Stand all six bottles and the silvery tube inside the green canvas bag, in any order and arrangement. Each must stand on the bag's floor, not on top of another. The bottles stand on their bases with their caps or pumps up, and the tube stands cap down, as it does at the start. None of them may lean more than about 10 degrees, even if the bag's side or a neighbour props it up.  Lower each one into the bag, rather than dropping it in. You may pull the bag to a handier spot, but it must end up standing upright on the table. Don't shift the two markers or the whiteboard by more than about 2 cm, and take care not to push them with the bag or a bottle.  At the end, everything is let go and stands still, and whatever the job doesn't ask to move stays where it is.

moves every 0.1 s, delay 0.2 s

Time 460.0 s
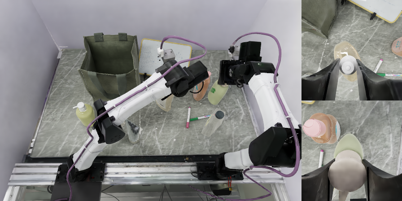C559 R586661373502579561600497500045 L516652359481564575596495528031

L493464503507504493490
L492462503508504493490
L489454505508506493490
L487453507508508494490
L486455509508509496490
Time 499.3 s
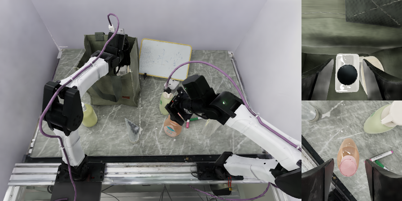C559 R528662332448576539557496582058 L465666409502557582600497500055

R526482491491511493500 L488487479487502504500
R531491491490516492500 L479491480486501504500
R537498493490522493500 L474492478485502504500
R540499496490526494500 L474488476485504504500
R542500497491528495500 L486484470486507503500
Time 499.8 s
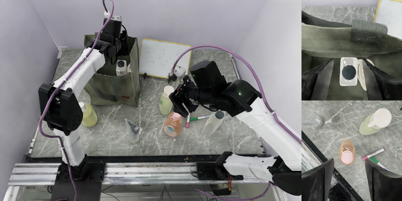C559 R529647333450575543562496578058 L463651410501555583600496501055

R542499497492529496500 L499482464486509502500
R534499495494523497500 L505494465486509502500
R532500494494521497500 L513494461486510502514
R530501495495521497500 L519494457487511502514
R531502495495521497500 L523490455488511502510
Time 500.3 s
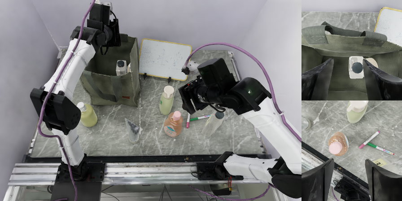C559 R539646334464578551581499559058 L457638408502555583600496500057

R532502495495522497500 L531489453489512502512
R533502495495522497500 L536491452489512502511
R532503495495521497500 L535497454488511502508
R531504494496521497500 L536505455487511502500
R531505494496521497500 L536510456486510502500
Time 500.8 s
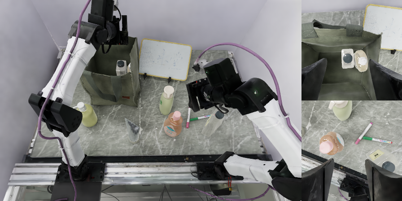C559 R546646335476579556592500540058 L466628400510555583599495491079

R532506493496522497500 L538515456486509503500
R527507493495517497500 L528517463487507503500
R527510492494517496500 L528523466486506504500
R528512492494518496500 L528526467486505505500
R531513491493520496500 L534526465486506505500
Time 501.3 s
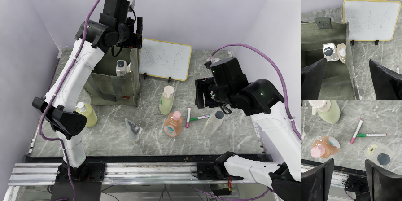C559 R553645337486578561598501521058 L481623390521555581598493479079

R527513490494516496500 L528528471486505506500
R527513490493517495507 L530537471485506507500
R527514490493517495507 L528542473484505508500
R530515490493520495505 L532545470483505509500
R532517490493521495500 L537549468483506509500
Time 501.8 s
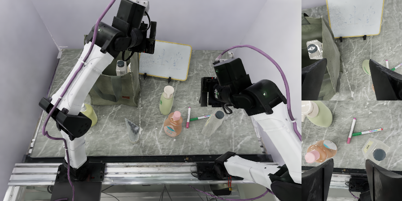C559 R558645338495578562600503505061 L493621384528555579596491473079

R532518489493522495500 L538552467482507509500
R533517489494522496500 L533553468482506510500
R527514488494517496500 L519546475484504510500
R527515488494517496507 L519547475485503510500
R527516488494518496507 L519549473484504511500
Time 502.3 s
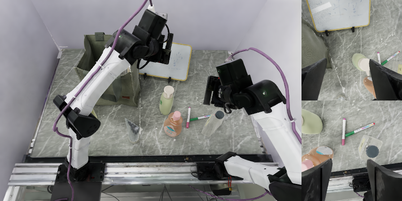C559 R565648338507579561599503485064 L509629377533561572593490466079

R530519488493520495506 L524552469484504511500
R525517488493516495500 L518549473485504511500
R524517488494515495500 L515554473484504512500
R522519487494514495500 L510553475484503513500
R523520487494515495500 L509554476484503513500
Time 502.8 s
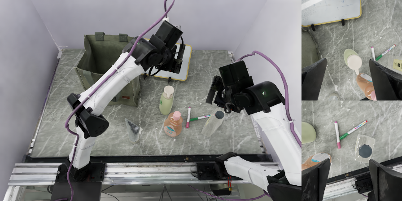C559 R570650339516579559595503469071 L519637373535566566592490462079

R521517488495514496500 L508556476484503514500
R518516490496511496500 L504552476485503514500
R516517491496509496500 L499545476486502513500
R514517491496507496500 L494541479487502512500
R513515492496506496500 L492540480487502512500
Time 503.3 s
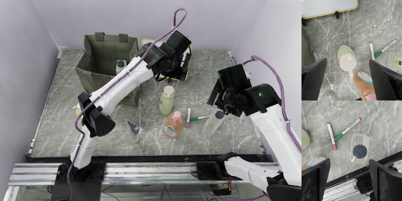C559 R573655338523580555591502459071 L525647371533571562592491461079

R512514492496506496500 L492543480486502513500
R512513492497506496500 L493542480487502513500
R512513492497506496500 L494543480486502513500
R512513492497505496500 L494544480486502513500
R512511492496505496500 L493540479487502513500
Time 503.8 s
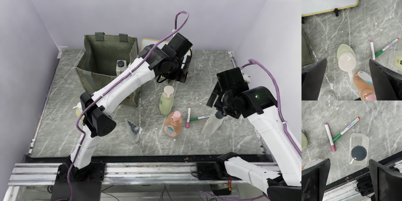C559 R574659338525581554590502456071 L526649371532573560592492461079

R512509492496505496500 L492535478487502512500
R512507492496505496500 L491530478488502511500
R511507491496504496500 L491529478488502511500
R511507491495504496500 L491529479489502511500
R511507490495504496500 L491529479489502511500
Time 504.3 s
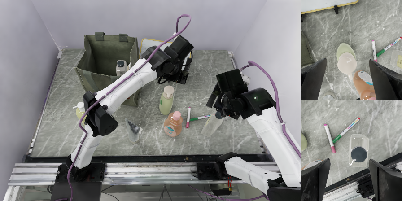C559 R574660338525580554589502455071 L526653371530575559592493462079

R510507491495504496500 L491527480489502510500
R508506491496503497500 L490521483491502509500
R505505493496501498500 L489514486493501507500
R503503495 L490507491495500505500
R501501497 L492503494497500503500
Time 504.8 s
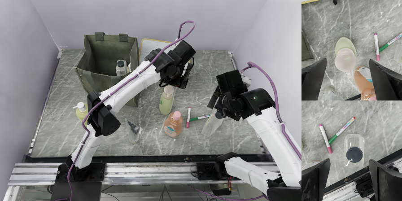C559 R577661337529581552588499452071 L526659368526580554592496461079

L495501496
L498499499
hold
L500498501
L500498501
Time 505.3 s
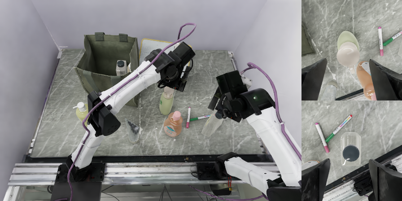C559 R577662335530581550588497452071 L524660365523583550592498461079

L500498501
L500498501
L500498501
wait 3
L500498500
hold
hold
L501497501
L501496501
L501496501
R500504501 L500501500
R500509501 L500507500500501500500
R501519501 L500519500499502502500
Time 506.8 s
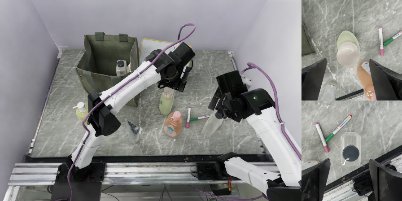C559 R577662335530581550588497452071 L524661365523583550592498461079

R502525501 L502524501499502502500
R501520503 L503521501
R500516505 L503518501499503500500
R499512506503500501500 L503512502
R500514505 L503511501500503499500
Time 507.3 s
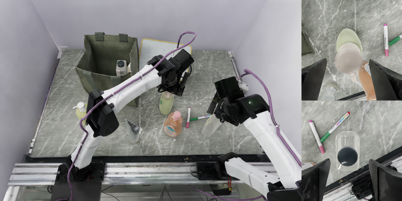C559 R578669334530582548588496452071 L524669365520586548592500460079

R500512504 L503510501
R500509504 L503507502501503500500
R500508504 L502507501
R500508503 L501506501
R500508503 L501508500500502501500
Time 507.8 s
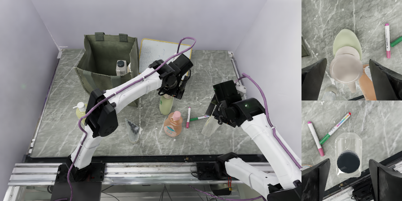C559 R578674335530582549588496453071 L524675365521586547591500459079

R500508503 L500507500
R500506503 L500504500
R500503502 L500504500
R500501502
hold
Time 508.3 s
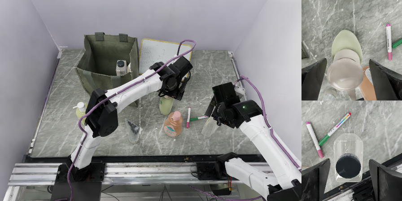C559 R579676335530581550588497453071 L525678365521586547591500459079

hold
hold
hold
hold
hold
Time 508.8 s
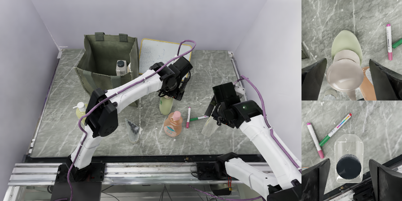C559 R579677336530581550588497452071 L525678365521586547591500458079

hold
hold
L499500499499501500460
L499500499499501500460
R500500500501500499460 L499500499499500500460
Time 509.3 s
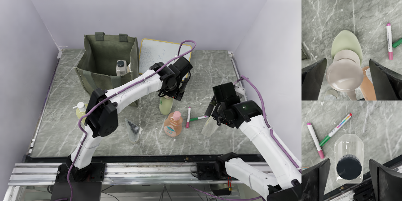C559 R579677336530581550588498452071 L525678365522586546590501457073

R500500500501500499460 L499500500499500500460
R500500500501500499460 L499500500500500500460
R500500501500501500460 L499500500500500500460
R500500501500501500460 L500494501501499499490
R500500501500501500460 L500488502
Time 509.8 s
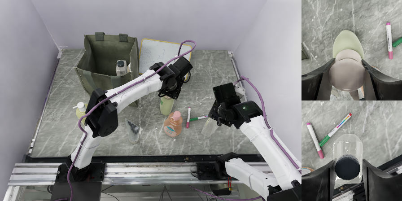C559 R579677336530581551588497452044 L525678365522586546590500456046

R500492502501501500490 L499476503502499498490
R500484504502501500490 L499463503503499497490
R500469504 L500451504505499496490
R501453504 L503444507506499494490
R500443505504501501490 L503452507506499495490
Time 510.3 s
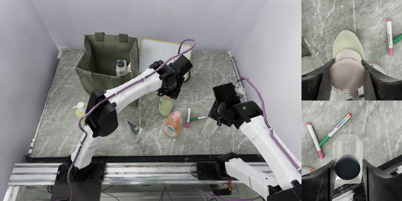C559 R579677335530581550588497452044 L524674364521587545590501456045

R499441507506501502490 L501465506504499497490
R500459504505500501490 L500486505
R501476501503500500490 L500501505
R501487500 L502505506
R500488502 L504502507
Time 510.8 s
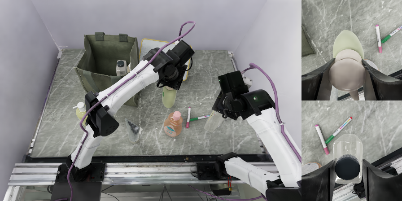C559 R578663336530581550588497452044 L524658364526583549590497456045

R500486505504501501490 L506497509504499498490
R499486507505501501490 L506494510504499497490
R499486508506501501490 L507494509504499497490
R499488507505500501490 L506494509504499497490
R500493505504501501490 L504497507503499498490
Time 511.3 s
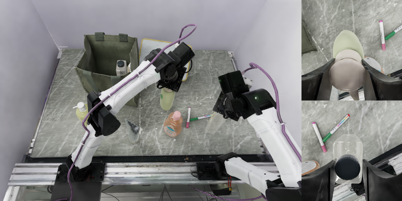C559 R579662335530582549588496452044 L523660364524585547590499456045

R500496503 L502500505
R500498503 L500501504
R500498503 L499501503
R500498503 L499501502
R500498502
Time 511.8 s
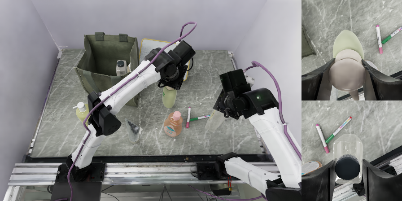C559 R579660336530581551588498452044 L525659365526583549590498456045

R500498502
hold
hold
hold
hold
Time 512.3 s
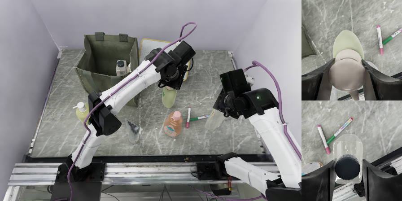C559 R578660337529581552588499452044 L525659365525583549590498457045

hold
L500495500502500498490
L500491500503500497490
L494477498505501494490
L486463495508501492490
L485459494507501492490
L480446493509501490490
L480442494510501489490
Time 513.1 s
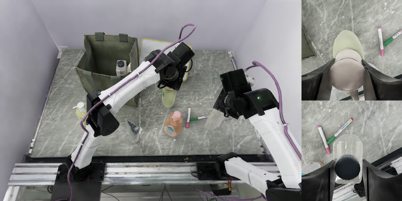C559 R578659337529580552588499452044 L524660366526582551590498457045

L476447491509502491490
L472449489508502492490
L472450488508502492490
L472452488508502492490
L473453487508502492490
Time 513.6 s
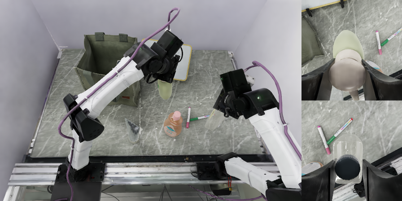C559 R578659337529580552588499452044 L515643365533574559590494457045

L473454486507503492490
L473455486507503493490
L473456485506503493490
L472455484507502493490
L473452483507502492490
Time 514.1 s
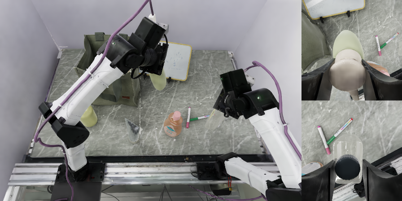C559 R578659337529580552588499452044 L504627363537565566590492458045

L472448484509502491490
L471444485510502490490
L470445485510501491490
R495499503 L468449487510500492490
R491499506499499500490 L467454488510500493490
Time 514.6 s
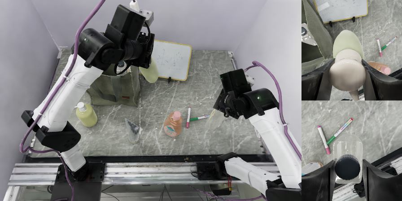C559 R578659337529580552588499452044 L493614361538559572591490460045

R489498508 L468462489509500494490
R478499513497497500490 L465468492507498496490
R469499517496496500490 L463471496507497497490
R472500515497496499490 L471476496506498497490
R469500515497497500490 L474485499504498499490
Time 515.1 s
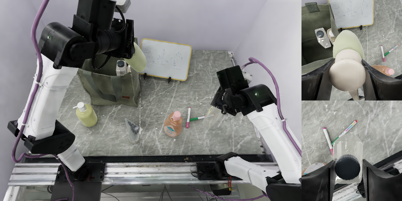C559 R574657340528580554588500453044 L479602361534551579593490466045

R469500514497498499490 L476491500503498500490
R465498516497497498490 L476493503503498500490
R460499517497497498490 L475498507502497500490
R461501515497497498490 L477504510500496501490
R463502513497498497490 L481510513499496502490
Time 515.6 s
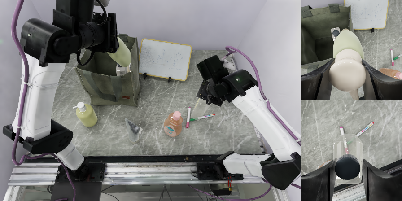C559 R560655348524580555591501460044 L466601364525551582597493475045

R464503511497498497490 L486517519497496502490
R464503510497498496490 L489526524495494502490
R464504509497498496490 L490528529495493502490
R463506507497498496490 L492531534495492503490
R463508506497498496490 L493533538495491503490
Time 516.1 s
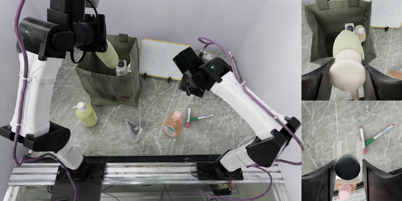C559 R542653356520580557594502465044 L456607368514558581599497486045

R464509504497498495490 L493534539496490502490
R465513502497497495490 L490535533495489502490
R465517500497497495490 L488536527495488503490
R477517497497498495490 L490526519497490502490
R482523497497499495490 L488527510495491502490
